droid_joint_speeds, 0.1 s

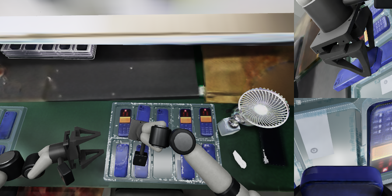R joints -22 27 -37 -112 -65 -36 -80, 454 21 113, 28 20 -94, 10 97 23, 51. L joints -37 72 -60 -97 -8 -56 -2, 386 148 215, 28 -94 -21, -62 -1 -78, 71. Camera 305 -25 772, 39 4 -92, 2 -100 -3

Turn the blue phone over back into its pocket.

[-0.07, -0.41, -0.30, 0.67, -0.82, -0.18, 0.13, 0.55, 0.00, -0.01, 0.00, 0.02, -0.01, 0.00, 0.01, 0.20]
